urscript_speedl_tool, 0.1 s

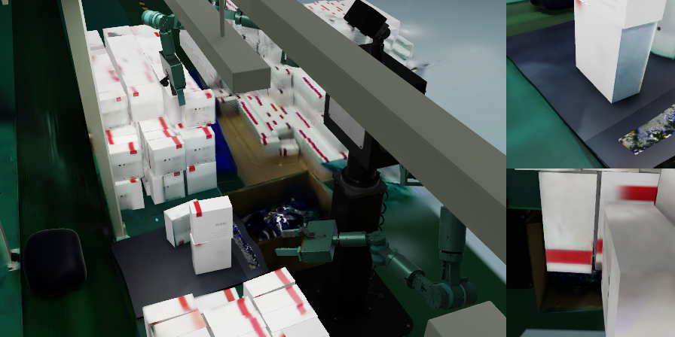R -281 980 1911, 10 99 5, -40 -1 92, 80. L 95 1209 1350, -94 26 22, 23 0 97, 80. Camera 1403, 0 56 83, 100 0 0

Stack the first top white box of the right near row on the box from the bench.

speedl(in_tool([-0.063, 0.068, -0.053, -0.09, 0.24, 0.01]), a=5) # right
rq_move(0) # right
speedl(in_tool([0.000, 0.000, 0.000, 0.00, 0.00, 0.00]), a=5) # left
rq_move(0) # left
